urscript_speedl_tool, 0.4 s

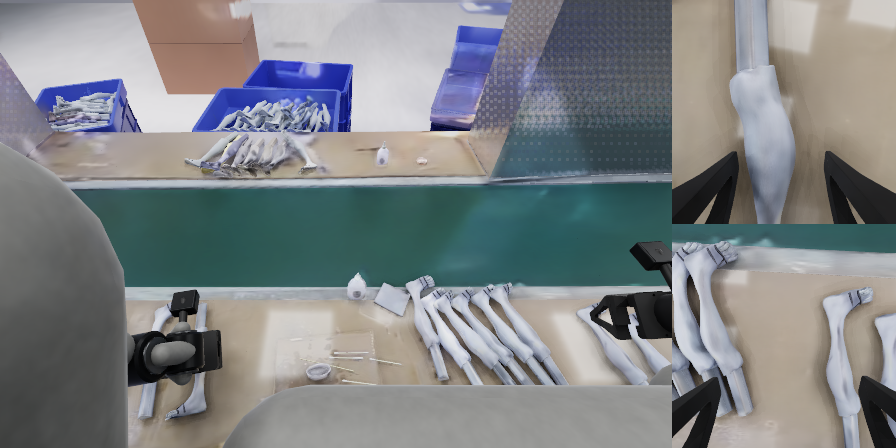R 495 524 286, -2 88 47, 100 -1 7, 88. L -263 649 273, -6 91 41, 98 -2 18, 54. Base. Camera 686, 0 72 69, 100 0 0

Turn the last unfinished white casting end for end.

speedl(in_tool([0.000, 0.000, 0.000, 0.00, 0.00, 0.00]), a=5) # right
rq_move(1) # right
speedl(in_tool([0.051, -0.038, -0.090, 0.02, -0.07, 0.02]), a=5) # left
rq_move(101) # left
set_base([0.000, 0.000, 0.000])
